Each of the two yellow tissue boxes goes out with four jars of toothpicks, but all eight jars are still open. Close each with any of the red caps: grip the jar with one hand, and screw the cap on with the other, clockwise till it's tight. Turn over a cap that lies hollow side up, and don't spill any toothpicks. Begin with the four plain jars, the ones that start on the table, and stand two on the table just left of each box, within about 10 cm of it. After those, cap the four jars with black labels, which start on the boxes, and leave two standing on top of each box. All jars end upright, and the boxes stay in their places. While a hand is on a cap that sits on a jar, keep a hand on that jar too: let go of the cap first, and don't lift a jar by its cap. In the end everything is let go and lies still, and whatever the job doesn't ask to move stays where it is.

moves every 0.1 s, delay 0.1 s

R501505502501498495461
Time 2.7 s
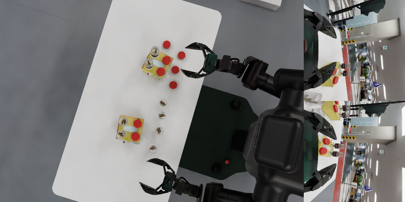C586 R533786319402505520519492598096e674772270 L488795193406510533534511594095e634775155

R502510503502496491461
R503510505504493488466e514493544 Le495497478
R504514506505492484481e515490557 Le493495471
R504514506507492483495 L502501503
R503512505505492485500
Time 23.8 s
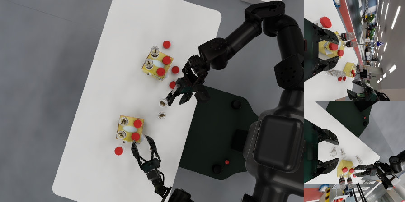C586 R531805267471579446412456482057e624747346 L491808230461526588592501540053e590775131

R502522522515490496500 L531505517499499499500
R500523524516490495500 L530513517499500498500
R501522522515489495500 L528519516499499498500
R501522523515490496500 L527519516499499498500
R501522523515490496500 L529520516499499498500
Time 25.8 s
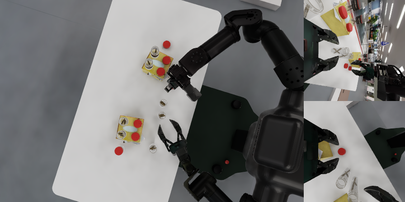C586 R534830295500600499428499431057e605750340 L521825247458532585590501544053e608777136

L501502501
hold
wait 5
R501510500 L495504512
R501520500 L489509524
R502526499 L487510527
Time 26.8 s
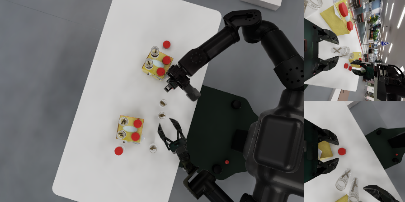C586 R533833295499600500428499431057e605751340 L520826251458532585590500544053e607778138

R502526499 L487511524
R502518499 L491508517
R502512500 L494505511
R501506500500500500481 L497504505500499499470
R501504499500500500481 L498503502500499499470
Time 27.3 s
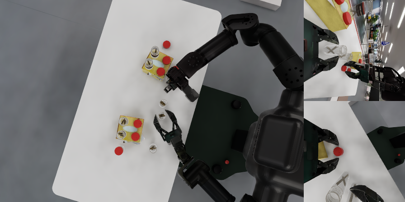C586 R533842295500600500428500431055e604753338 L515830260458532585590500544050e602783147

R501502499500500500485 L500502501500500500477
R501501499500500500494 L500501500499500500486e496499497
R500491498 L500494499499500500486e496498493
R500482497498500501500 L500486498498500501486
R498471492495499504500 L499484496495500504490
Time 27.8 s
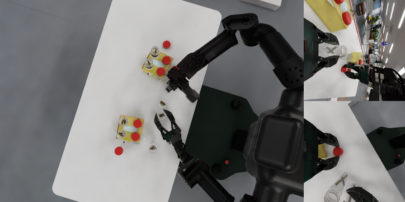C586 R534841294500600500428500430042e605753338 L515829260457533584589501545039e600782146

R496465490493499507506 L498487494493501505490
R496469489493498507500 L498491494494501505490
R496471488493498507500 L498493493492500506490
R497469485491498508500 L498495492490500507490
R497469485491498509500 L498493493491500507490
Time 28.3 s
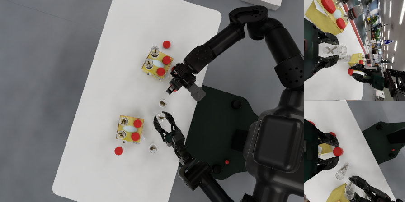C586 R532825288489599487431483429042e610748343 L513824257454540579589515544039e599781142

R496472482490497510500 L497494491489500509490
R495473475487496511500e518498505 L496493489487501510490
R497484486492498507500e512501502 L498494494492501506490
R496490485492499507500 L497493494492500507490
R492487476488497511500 L496495489487500510490
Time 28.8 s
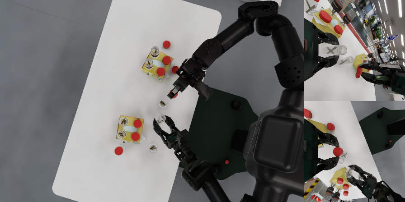C586 R530814279474592469439460432042e617746346 L511822252448547571585535539039e596779139

R493486473487496512500 L496491489486501511490
R493487474487497512500 L496491490486501511490
R494487473487497512500 L496492490486500511490
R494487473487497511500 L498492491486501510490
R497492485493498506500 L500495496492501505490
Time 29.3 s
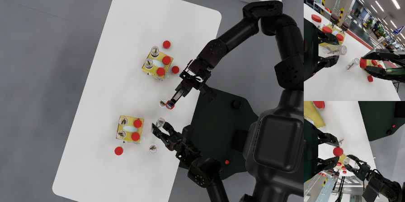C586 R526806264458573447455432442042e622746347 L508819245437553557575560526039e590778137

R497494488494498505500 L499495496493501505490
R494490484492498508500 L497496492491500507490
R495492484492499507500 L498495494492500506490
R497496491495499504500 L500497497495501503490
R497498493497499503500 L501496500497501503490
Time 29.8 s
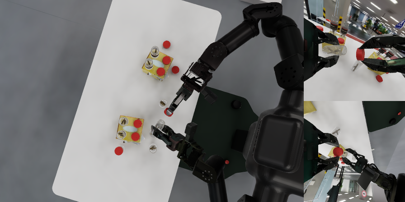C586 R524803256452561436466420450042e623749346 L507817243432554550569571517039e585778138

R495498492497500503500 L501496499497500503490
R496498491497499502500 L502497500497500502490
R497499493498499502500 L501496500498500502490
R497500493498500502500e500508495 L501496501498500501490
R498500495e501507496 L501498501
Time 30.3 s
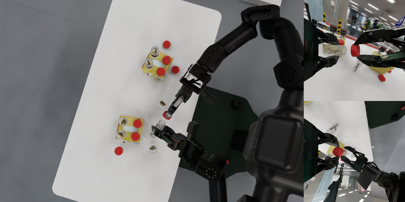C586 R522802252451556433470417453042e623751344 L508816242430554547566574512039e582778138

R498500497 L501496503
R496501497 L503496503
R496501497 L502496503
R498501499 L501498502
hold
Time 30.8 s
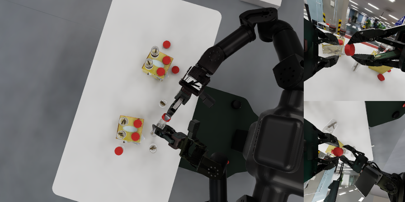C586 R521802250450554432471416454042e622753342 L508815243430554547566575512039e581778140

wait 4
R498503496
R497506492
R497506492
R497505494
R496504495
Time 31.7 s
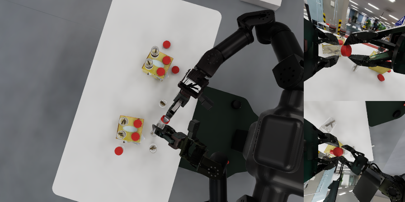C586 R520805248450554433471416454042e621755341 L508815243430554547566575512039e581779140

R498502497
R499502498
R499503496
R499502497488512484500 L501499500
R501501498476525468500 L501499501
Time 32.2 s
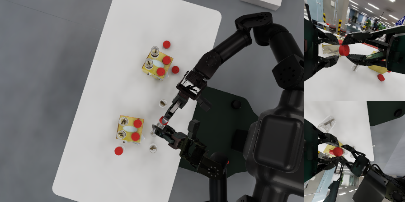C586 R518806246450554433465416458042e620758339 L508815243430554547566575512039e581779140

R502501499473530463500 L501499501
R502500499472530463500 L501499501
R502499499472530464500
R502498500473530464500e513527471 L500499501
R501497499473529464500e509531463
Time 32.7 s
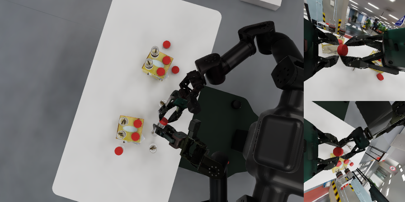C586 R519807246450555433414459530042e626767330 L509815244431554547566574512039e581779140

R500496499472530464500 L499498499
R499495500472530464500 L498498498
R499495500472531464500 L497498499
R498495501484518480500 L497498499
R498495501495505496500 L497498498
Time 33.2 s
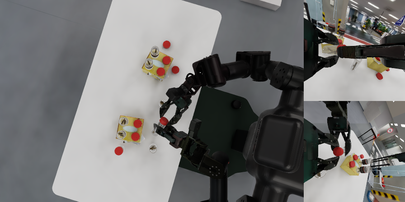C586 R519807246451555433442536573042e625782306 L510814244431554547566574512039e581779141

hold
hold
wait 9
R500500499491509488500
R500500499482519476500 L500501499
R498498499478524473500
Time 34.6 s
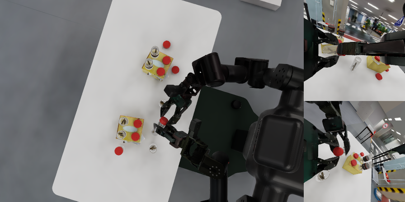C586 R519807246450555433455550574042e623785297 L510814245431554548566574512038e581779141

R499498502476525469500e485502477
R503501502486511476500e480497506 L502501502
R502497505492503484500e478496520 L501498504
R501497506495501490500e486497513 L501498503
R500498503497500495500e493498506
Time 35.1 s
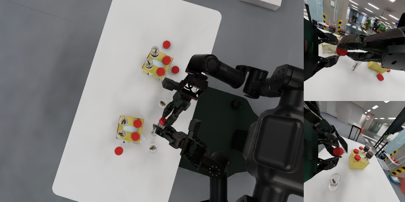C586 R519806245449554433491574567042e619786288 L509814244430554547566575512038e581779141

hold
hold
hold
hold
R499500501500500500522
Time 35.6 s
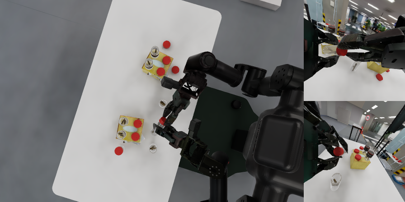C586 R519806245451555432493575566042e618785290 L509814244430554547566575512038e581779141

R500500502500500500522
R501499502500500500517e508499517
R502499502500500500507e510498522
R510496508 L495501495
R515488514 L489502488502500499490
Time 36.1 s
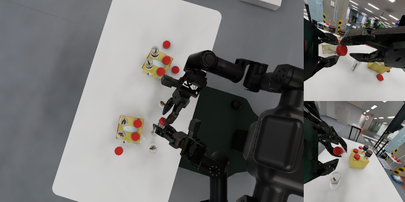C586 R519805247450554432493576565063e620784296 L509814244430554547566574512038e581778140

R509494512510491512500e509494527 L483491481506498497490
R503501504518482524500e512487544 L481479479509496496490
R503499499520479526500 L481475482509496497490
R504498498523475529500e513470565 L481478483510497496490
R507500495524473530500e511463564 L479477481512496494490
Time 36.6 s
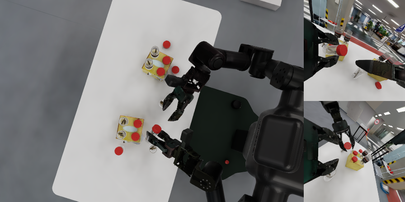C586 R520802252448553433460554574063e625779312 L501808236432553551570568523038e584775133

R510504493520478523500 L480479480510496495490
R509505493521476525500 L478486480512496495490
R505502496525471533500 L476494478515495493490
R508505497528469534500 L472500471516493492490
R509507496528470534500 L473502472516494492490
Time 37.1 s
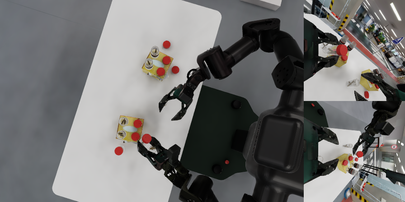C586 R521801251449553433416485552063e627762336 L490801226434547559575551543038e592774129

R505506498527471534500 L475510474515494491490
R505508500527471534500 L478517477515493491490
R502506501527471535500 L482524481516494491490
R501506502527471535500 L484528483516494491490
R500503502516484519500e495498501 L484530482516494491490
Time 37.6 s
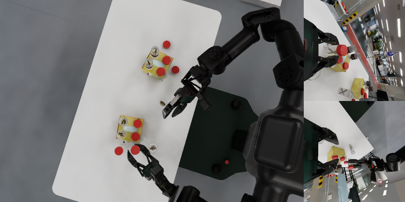C586 R523801250450553432441421481063e625753343 L479808216435539565576523561038e598777135

R499503503504498503500e501503498 L484528485516495492490
L486529487511495494490
L490530491508497496490
R501503507503498499493 L496528497504499498490
R503507515507495498493 L499528499
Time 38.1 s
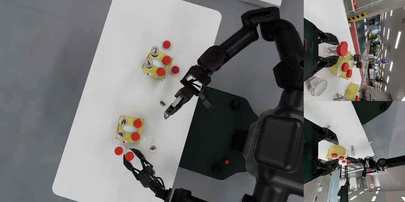C586 R523803251451555432451419469062e624752343 L473824210435533568572501569038e597781142

R503511526511494498495 L500518503
R504513531512493497500 L500511502
R505514532513492496500 L500503502
R504514532513492496500 L501501502
R505513531513493496500 L501501501500500500516
